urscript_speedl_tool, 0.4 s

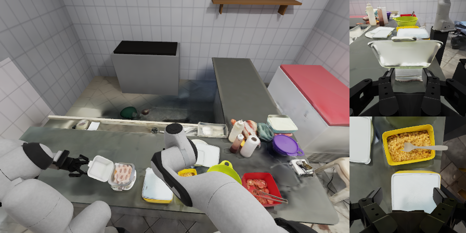R -2 802 390, 1 100 0, -6 0 -100, 85. L -524 905 426, 93 36 -7, -8 1 -100, 46. Camera 1072, 0 72 69, 100 0 0

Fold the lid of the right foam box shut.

speedl(in_tool([0.000, 0.000, 0.000, 0.00, 0.00, 0.00]), a=5) # right
rq_move(0) # right
speedl(in_tool([0.110, 0.000, 0.058, 0.00, 0.00, 0.00]), a=5) # left
rq_move(117) # left
